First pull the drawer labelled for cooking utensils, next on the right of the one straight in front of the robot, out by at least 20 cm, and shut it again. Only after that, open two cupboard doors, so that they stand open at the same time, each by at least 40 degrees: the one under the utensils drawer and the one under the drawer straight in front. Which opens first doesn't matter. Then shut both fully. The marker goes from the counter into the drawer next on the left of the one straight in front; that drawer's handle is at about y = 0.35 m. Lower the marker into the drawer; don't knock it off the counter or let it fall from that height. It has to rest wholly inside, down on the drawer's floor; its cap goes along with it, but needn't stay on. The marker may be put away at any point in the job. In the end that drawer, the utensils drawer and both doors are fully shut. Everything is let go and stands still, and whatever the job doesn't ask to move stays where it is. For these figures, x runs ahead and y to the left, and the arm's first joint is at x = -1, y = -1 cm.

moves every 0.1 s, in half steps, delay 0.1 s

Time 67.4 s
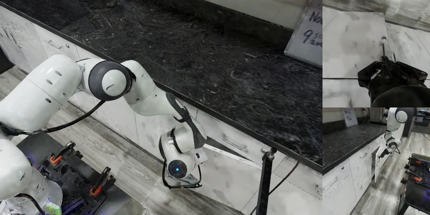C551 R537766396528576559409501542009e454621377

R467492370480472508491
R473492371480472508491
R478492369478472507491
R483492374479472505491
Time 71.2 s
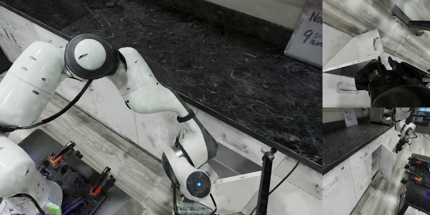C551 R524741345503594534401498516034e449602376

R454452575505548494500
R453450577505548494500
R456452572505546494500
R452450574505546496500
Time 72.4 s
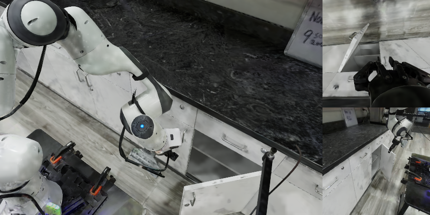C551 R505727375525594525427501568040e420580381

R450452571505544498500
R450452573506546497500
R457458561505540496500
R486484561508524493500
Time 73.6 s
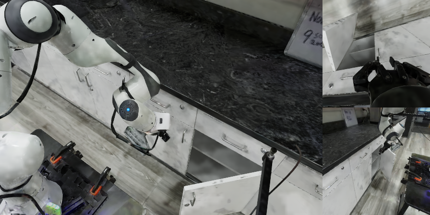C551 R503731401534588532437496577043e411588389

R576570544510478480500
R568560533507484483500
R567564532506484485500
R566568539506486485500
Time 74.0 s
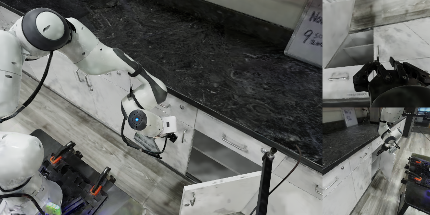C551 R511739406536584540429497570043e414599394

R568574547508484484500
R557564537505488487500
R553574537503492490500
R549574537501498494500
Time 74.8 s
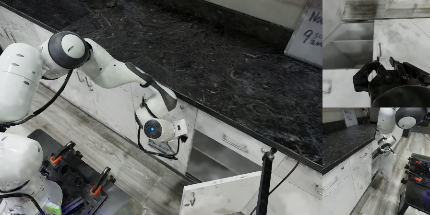C551 R522755417535581547421499561043e421620397

R529542518500508496500
R527536514500510496500
R523532512501510498500
R520530508501510498500
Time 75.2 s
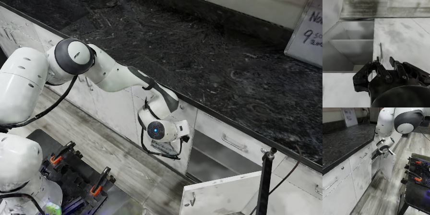C551 R525760420535580548420500560043e423625396

R521530507501510498500
R520528506501510498500
R518524505501510498500e529514488
R514520503501512498500e526508489
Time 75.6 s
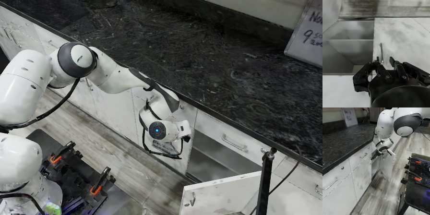C551 R526762421535580548420500560043e424628396

R513516500501510498500
R512510499501510498500
R511508497501508498500
R508508497501508498500
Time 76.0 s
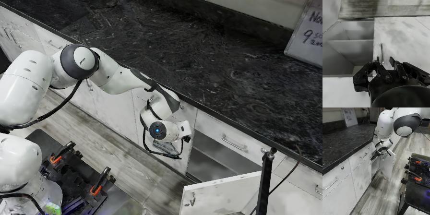C551 R527764421536580547421500561043e425629396

R507506499501506498500
R504504500
hold
hold
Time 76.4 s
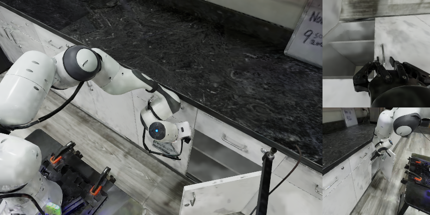C551 R527765421538580546423500563043e427629395

hold
hold
hold
hold
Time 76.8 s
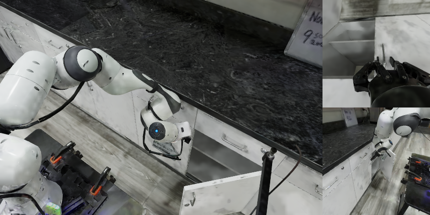C551 R528765421538580546423500563043e427629395

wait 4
R498498499500500500460
R498498499500500500460
R498498499500500500460
R498498499500500500470
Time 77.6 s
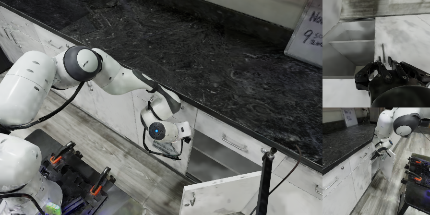C551 R528765421538580546423500563026e427629395

R498498499500500500478
R498498499500500500487
R499498497500500500491
R499498497500500500491
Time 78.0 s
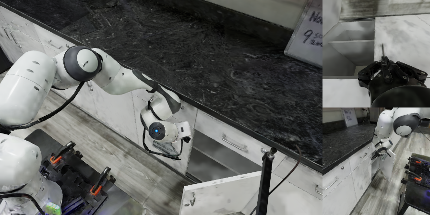C551 R528765421538580547423500563009e427629395

R499498497500500500491
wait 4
R488496485496508503491
R476496472495514504491
R455496452491526509491
R439496436489534512491
R439496439489534512492
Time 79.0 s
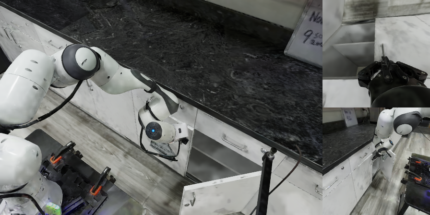C551 R525765418540581543426500568009e426627395

R431496437491538513491
R427496437490540515492
R434496445493536514491
R428496447493538514491
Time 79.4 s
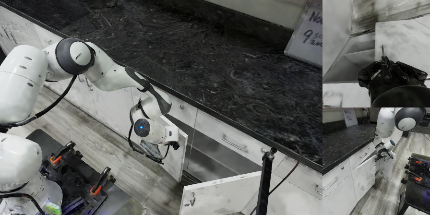C551 R515765409541585531438501579009e422622397

R426496448494540515491
R434496454495536513492
R427496455494538515492e476472503
R422496455496540516492e476472503
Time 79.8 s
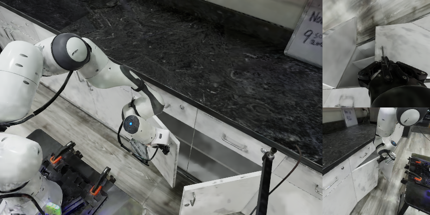C551 R505765402540589521452501588009e419617397

R432496462497538514491
R425496463496538516491
R422496464498542517491
R433498469499538515491e496474495
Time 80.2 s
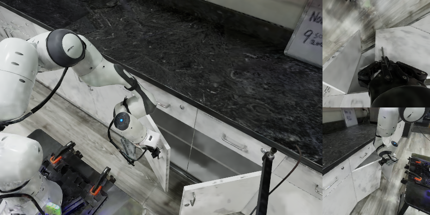C551 R493765396537592512466501594009e416614397

R429498472501540516491e501472494
R425498475501542516491
R433498476501538516491
R436498480501538516491
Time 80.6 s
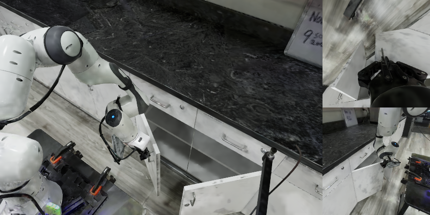C551 R481765392532595505482501598009e415610397

R445498485502534514491e514478491
R455498488502532513491e514482491
R463498490502530510491
R472498490503526508491
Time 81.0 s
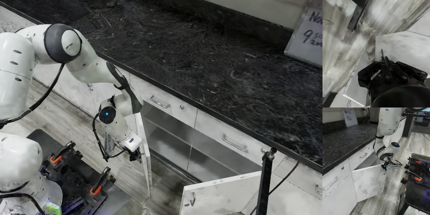C551 R471765390526596501495501600009e415607396

R480498492501522507491
R488498494502520505491
R490498493502520505491
R492500494502518505491
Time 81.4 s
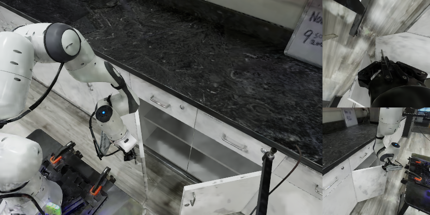C551 R466765389524597499501501600009e415605395

R492500494502520505491
R493500492502518505491
R499500493501516503491e506498497
R504500493502514501491e503500499
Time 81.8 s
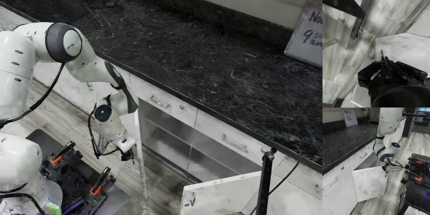C551 R463765389521598499505500600009e416604395

R508500493500512500525
R510500494500512500525
R510500494500510500524
R513500500500508500516
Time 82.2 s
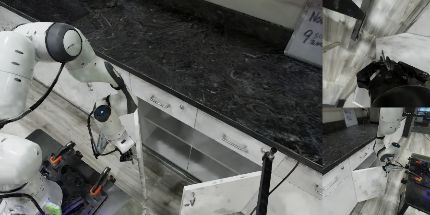C551 R462765388521598498508501600022e416604395

R513500505502506501507
R512500504
R509500505e502502501
R506500505e499502502
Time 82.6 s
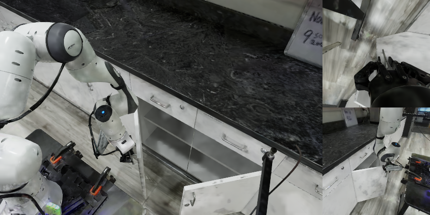C551 R463764388521598497510501599034e417604395

R501502507
R497502505
R497502505
hold
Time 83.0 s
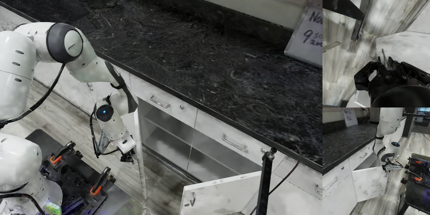C551 R464764388520598497511500599034e417604394

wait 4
R504496500501500498500
R510492503
R526492502500496496500
R543490504498490495500
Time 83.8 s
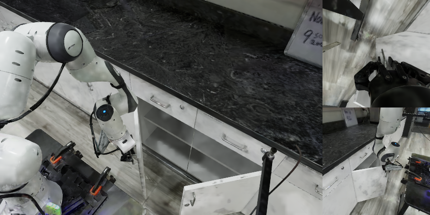C551 R464764389520598498511500599034e417604395

R569492507498480490500
R585496510500472487500
R603498515500464482500
R612502518499460479500
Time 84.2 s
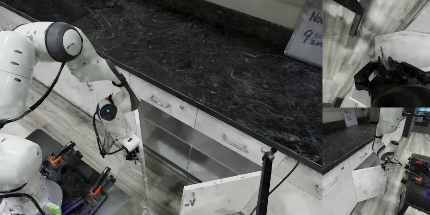C551 R471762390523597500503499600034e417604395

R600506516499464481500
R600510521499462481500
R601512523499460481500
R594512522499462481500e471566521
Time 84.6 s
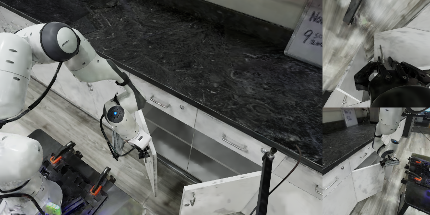C551 R484761394530595507487497599034e413607396

R598512529499460479500e472572519
R601512535499458479500
R591510534499462479500
R596510541501462480500
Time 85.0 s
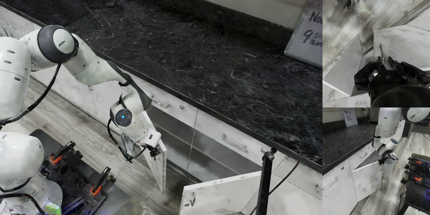C551 R495762398535593514470497595034e411614398

R599510547502460479500
R591510545504464479500
R592508553505462478500
R594508558507462479500
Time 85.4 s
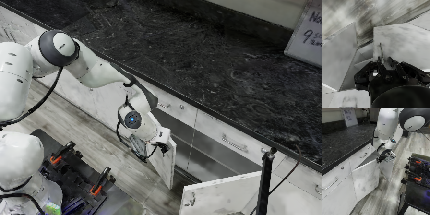C551 R506762404537590522454497589034e410620399

R584508555507464479500
R587508561508462480500
R589508567509460478500
R580508562508464480500
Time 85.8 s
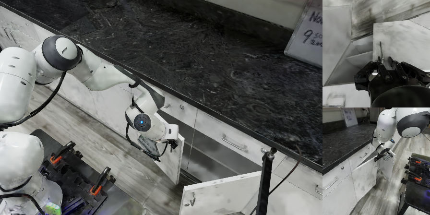C551 R515762411538587531440497580034e412626399

R579508564510468480500e547546488
R577508565509470482500e558538483
R572508560510474485500
R567506558509478487500
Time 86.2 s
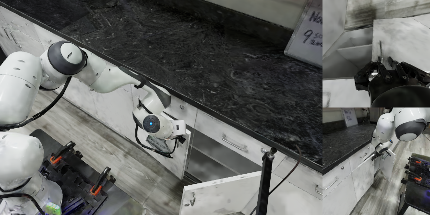C551 R523762419537584540429498570034e415631399

R556506545506484488500
R547508536504486488500e547516484
R533510524502490492500e539514486
R525512513501492494500
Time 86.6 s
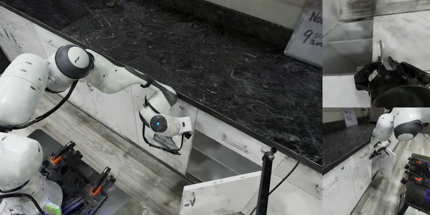C551 R528762425537581545425498566034e420632397

R524508515501494494500
R521504516501494494500
R512484504501494494500
R502466492501494494500
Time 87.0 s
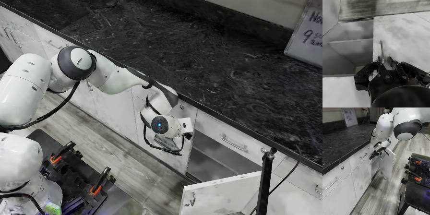C551 R529763425537581545424498565034e422632397

R481432467501496494500
R462398444503498495500
R450378419499496497500
R440372403497496501500
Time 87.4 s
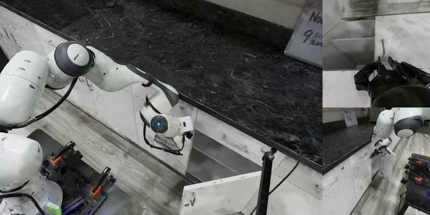C551 R529756422538581545423500564034e421627397

R457394396492492507493e489366483
R474418394487490511493e512388477
R495438398486488513495
R500458426492492511500
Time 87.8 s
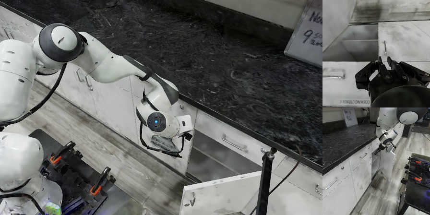C551 R526743408535584541421503562027e418613396

R508464428492492511494
R512466425489492512494
R517464416484490514500
R514468435489494512500
